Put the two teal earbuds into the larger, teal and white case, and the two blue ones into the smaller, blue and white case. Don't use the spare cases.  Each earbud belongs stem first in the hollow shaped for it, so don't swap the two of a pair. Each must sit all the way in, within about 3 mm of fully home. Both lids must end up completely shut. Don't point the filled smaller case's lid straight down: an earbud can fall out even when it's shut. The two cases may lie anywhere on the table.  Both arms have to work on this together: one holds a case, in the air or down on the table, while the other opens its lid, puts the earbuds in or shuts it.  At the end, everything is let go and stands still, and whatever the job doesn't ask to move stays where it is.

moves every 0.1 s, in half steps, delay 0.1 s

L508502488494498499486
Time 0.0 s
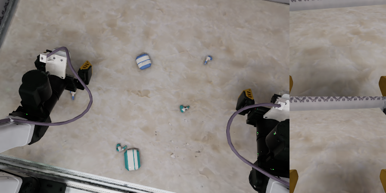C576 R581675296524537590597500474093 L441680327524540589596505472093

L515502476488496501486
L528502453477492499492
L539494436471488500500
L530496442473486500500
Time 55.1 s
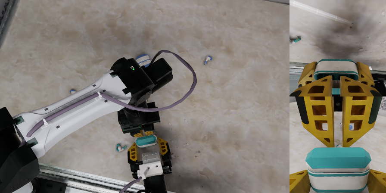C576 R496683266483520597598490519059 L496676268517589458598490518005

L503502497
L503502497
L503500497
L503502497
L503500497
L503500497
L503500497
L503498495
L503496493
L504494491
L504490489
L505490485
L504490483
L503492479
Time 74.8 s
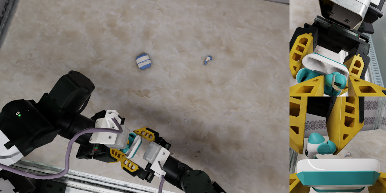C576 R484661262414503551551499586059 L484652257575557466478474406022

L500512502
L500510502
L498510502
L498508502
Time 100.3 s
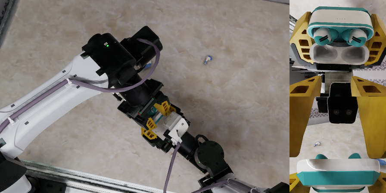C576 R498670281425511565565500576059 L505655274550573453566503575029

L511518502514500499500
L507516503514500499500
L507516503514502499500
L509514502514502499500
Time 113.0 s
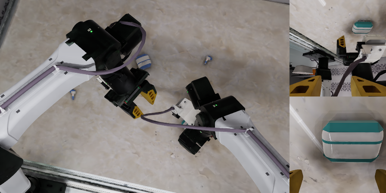C576 R536693272500600495568504573079 L497656282550576458566499575029

R513458585522548505482
R521472594519556504482
R525486593515560503482
R524490597515562503483
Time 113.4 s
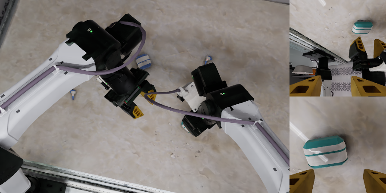C576 R537688282499600502580500559051 L497656282550576458566499575029

R522488600519564504489
R522484600519564504495
R523484602521564503500
R525484605521566503500
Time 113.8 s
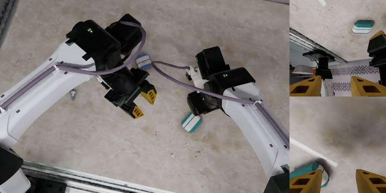C576 R539689294500600507594498535037 L497656282550576458566499575029

R527486603521566503500
R529486602521566503500
R528486600519566502500
R530484600519566502500
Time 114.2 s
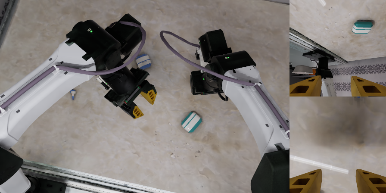C576 R541690308502599513600497507037 L497656282550576458566499575029

R531484593519564502500
R532486581517560502500
R531488565513550501500
R529488557511544502500
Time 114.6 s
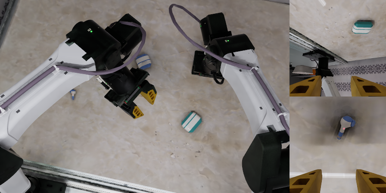C576 R543690321506598519598498481037 L497656282550576458566499575029

R527488549510540500500
R526488543510536500500
R525488539510530500500
R524488536510526500500
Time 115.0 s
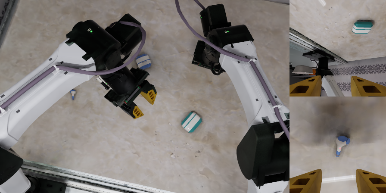C576 R544690326508598520594499466037 L497656282550576458566499575029

R523488532510522500500
R523488532510522500500
R524488534510522500500
R523488538510522500500
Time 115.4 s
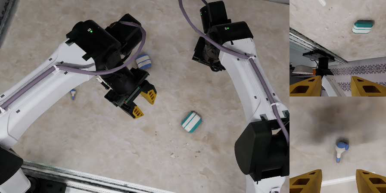C576 R545690329509598520591500459037 L497656282550576458566499575029

R523488532508518498500
R522490524508514498500
R520490516506512499500
R520490516506510499500
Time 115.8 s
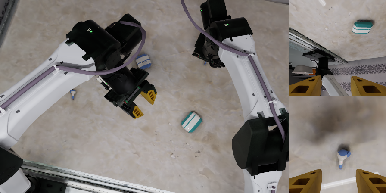C576 R546690331510597521589500455037 L497656282550576458566499575029

R520490516508510498500
R518488518508508498500
R516490519508508498500
R510490516508504498500
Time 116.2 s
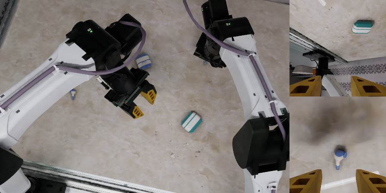C576 R547689332511597521588500453037 L497656282550576458566499575029

R502494510
R499500504
hold
R497500503
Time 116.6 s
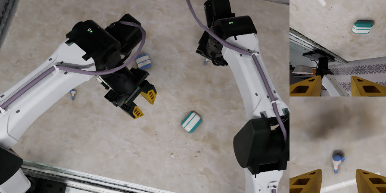C576 R548688333512597522587500451037 L497656282550576458566499575029

R497500503
hold
hold
hold
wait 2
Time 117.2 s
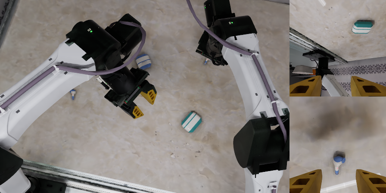C576 R548688333512597523587500451037 L497656282550576458566499575029

hold
R502514502
R503526505
R503526505
R504536501
R506540499
R506538499
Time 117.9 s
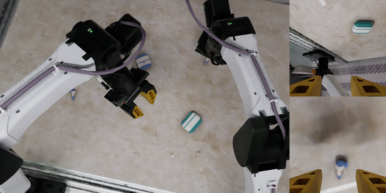C576 R548690334512596524587501451037 L497656282550576458566499575029

R506536501
R506534501
R506532499
R505532497
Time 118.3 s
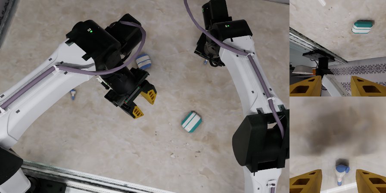C576 R548694335512596524587501451037 L497656282550576458566499575029

R505532497
R505528497
R505522497
R505518497
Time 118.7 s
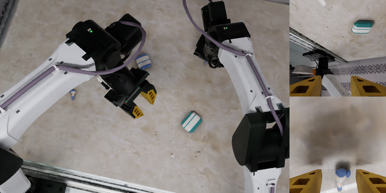C576 R548696335512596524587501451037 L497656282550576458566499575029

R505516497
R505516495
R507516494
R505514495
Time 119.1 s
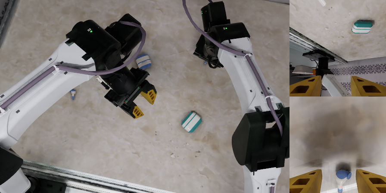C576 R548697335512596524587501451037 L497656282550576458566499575029

R505508497
R504504499
hold
hold
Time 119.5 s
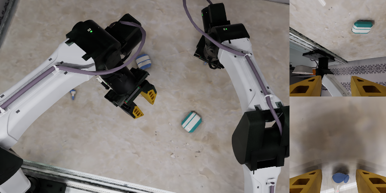C576 R549698334513597523587500451037 L497656282550576458566499575029

hold
hold
R498498500500502502495
R498498500500502502495
R498498498500502502494
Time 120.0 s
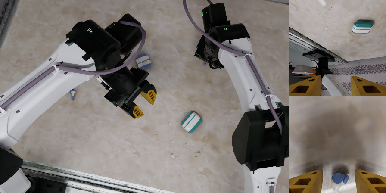C576 R549698334513597523587500451034 L497656282550576458566499575029

R498498500500500502494
R498498500500500502494
R498498498500500502494
R498498500500502502494
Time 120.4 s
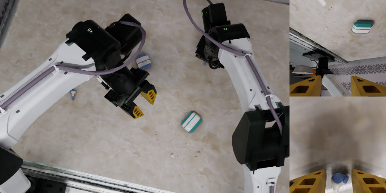C576 R549698334513597523587500451026 L497656282550576458566499575029

R498498500500500502494
R498498500500500502494
R498498498500500502494
R500498500500500502494
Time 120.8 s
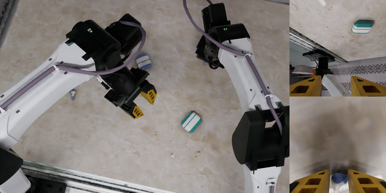C576 R549698334512597523587500451018 L498656282550576458566499575029

R500498500500500500494
R500498500500500500495
R500498500500500500495
R500490500500500500507
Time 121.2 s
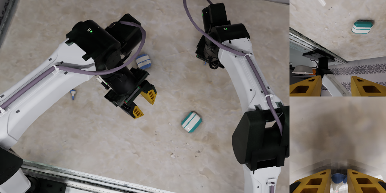C576 R549698334512597523587500451016 L498656282550576458566499575029

R500482500
R494470493500492500500
R490456490500484500500
R479452480502470500500
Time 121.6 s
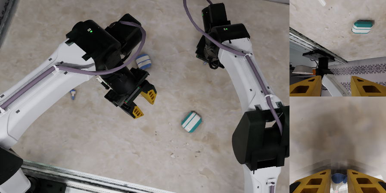C576 R549698334512597523588500452016 L498656282550576458566499575029

R470450468502458500500
R459448462504448499500
R452446470508442500500
R444444480513438501500
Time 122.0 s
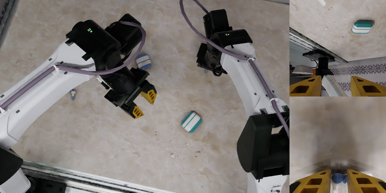C576 R548698327509598518594498466016 L498656282550576458566499575029

R437440483515436503500
R435438484517434504500
R436440481517434504500
R434442478515436503500
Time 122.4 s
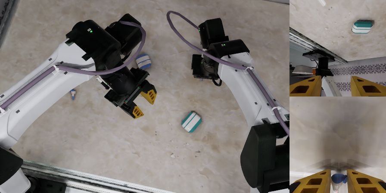C576 R542697320502598519600499494016 L498656282550576458566499575029

R432444478515436503500
R429448475515436505500 L502486502
R428450471513434505500 L507472505
R428450473513438505500 L507444503500494500500
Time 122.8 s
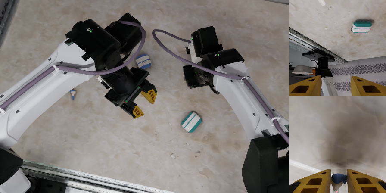C576 R535695314495598519598500522016 L498655282551576459566497575029

R429452475513440505500 L499430496495488503500
R438454481513452505500 L492446490490486508500
R435456476513450505500 L465460471488480511500
R430458472513446505500 L441470456488476509500
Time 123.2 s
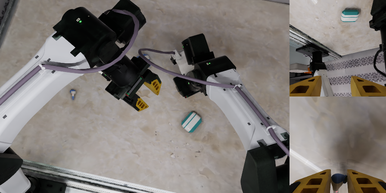C576 R527694308490598517589502545016 L500644284555575464562491578029

R426458469513446505500 L422500446490474508500
R424458470512448508500 L424526453491474506500
R428460473512452508500 L432550470495476505500
R426460471512454508500 L438562487497474505536
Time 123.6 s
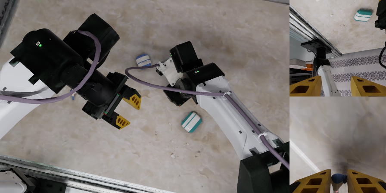C576 R519694302485598514576502565016 L488641274557575466554496584029

R423462466512452508500 L438564497500474502536
R428462471510456508500 L448554505502476502519
R425462467510456508500 L453542535503474503500
R423464466510454508500 L454536559505470505500
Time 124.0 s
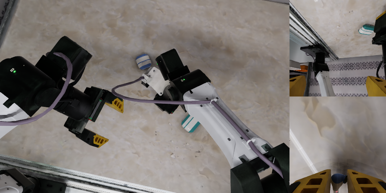C576 R510695297482598511562503579016 L478648271561575472544498590064

R427466467510458508500 L457536565504472507500
R434470470508464508500 L456536567504472509500
R445474475508470507500 L456532571504474509500
R451478480508474507500 L452532580503474512500
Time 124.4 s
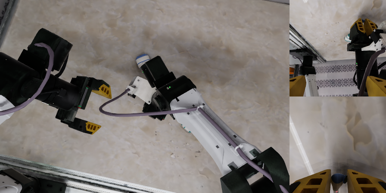C576 R502694292479597509547502588016 L472650280564575484531495595064

R460482484506478507500 L452534587503476514500
R467488489506484507500 L455536592501478514500
R474492494506488507500 L456532596505480515500
R478498495503490505500 L456532596507484515500
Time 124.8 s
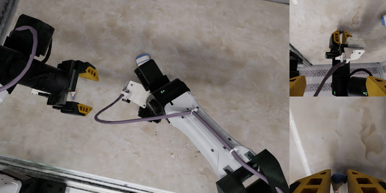C576 R498695291478597508541501591016 L465652292563577493517495598064

R478500495503492505500 L456532596508486517500
R479502497503492505500 L456534596508488517500
R478506495503492505500 L456538598506492519500
R480508492501492504500 L456540596507494521500
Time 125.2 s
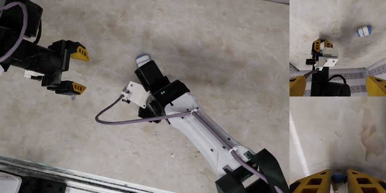C576 R498695291477597509540501591016 L459653306560580502508491599064

R480510492501492504500 L456544596507496523500
R480508492501492504500 L459548593508502527500
R482510492501492504500 L464552594508506529500
R481510490499492504500 L466554587507508531500
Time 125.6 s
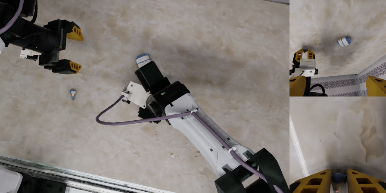C576 R498696291477597510540500591016 L455655321554584509506485599064

R482508492498492502500 L473564580506514538500
R480508492498492502500 L478570577505520542500
R482508492498492502500 L482564549500516537500
R480506492500492502500 L497570531500522539500
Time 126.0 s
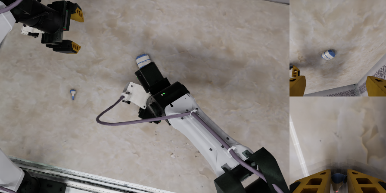C576 R498697291477597510540500591016 L453659336544589515513478597064

R480504492501492504500 L514572515499530543500
R480504492501492504525 L532574515504538544500
R484504493498494502525 L538578512504540546500
R490504494498496502515 L537580500505542548500
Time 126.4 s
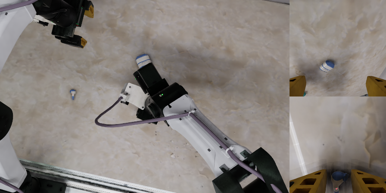C576 R496697291476597510538500592033 L458664341533593515529475592064

R497504497 L536578498507542548500
R500494500 L539576493507542548500
R500488500 L543574490508542547500
R502474500 L545572490510544547500
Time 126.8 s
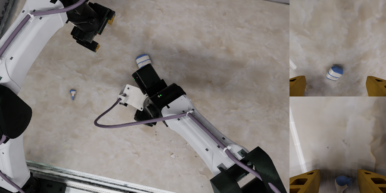C576 R496698290475596509537501593040 L468670340520597515551476582064

R502460500 L546572486510544547500
R502446500 L549570489512544546500
R502430502 L549570491516544544500
R519416492504504501500 L551568491516544544500
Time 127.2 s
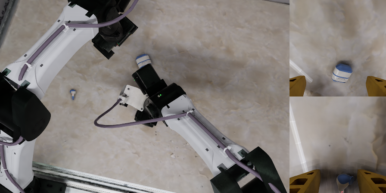C576 R496698289476597508537502593040 L479675335509598517572482567064

R537406482505508503500 L551568491518542545500
R558402465507510503500 L544564496517538541500
R571412449505514503500 L534558498517532537500
R577428448502516502500 L524552505516528533500
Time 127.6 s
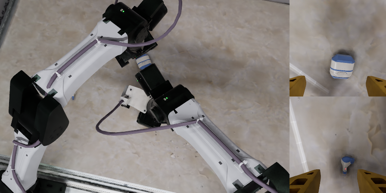C576 R499689286475596509538501593040 L490681330499597523586489550064

R560446464500514500500 L511544512514520528500
R539454463502510500500 L505542513512514524500
R526460459502506502500 L503540512511512522500
R522462452 L503542512509510521500
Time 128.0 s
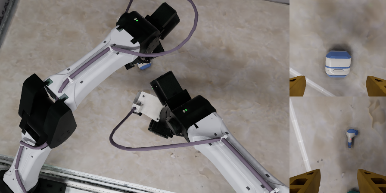C576 R506684280475596510540501592040 L493682329495596528591493541064

R516458462504506501500 L504542509508510519500
R509460467504504501500 L502542508506508519500
R509466475 L498542509506506517500
R508472480 L496540509506506517500
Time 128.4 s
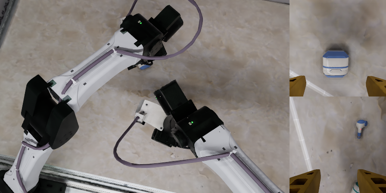C576 R508682274474596511539500592040 L495683329494595530592494539064

R504474481502504500500 L494540510503504516500
R501474477 L494540510503504516500
R499474478502502502500 L493540508503504516500
R500472480 L495536505503504514500
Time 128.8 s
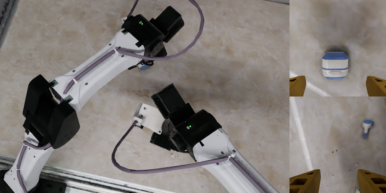C576 R506682272474596510538501593040 L495684330492595530592496538064

R503472485 L497520505502502510500
R504472489504506501500 L497506505
R507472494504506501500 L497500503
R507472496504506501500 L498496502
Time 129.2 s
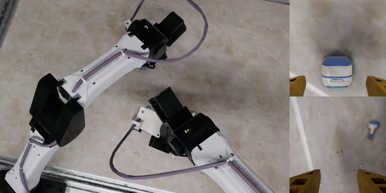C576 R506682270474596509537501593040 L494688330488594532593500536064

R507472496504506501500
R509472496504506501500
R509476496504506501500
R509486496
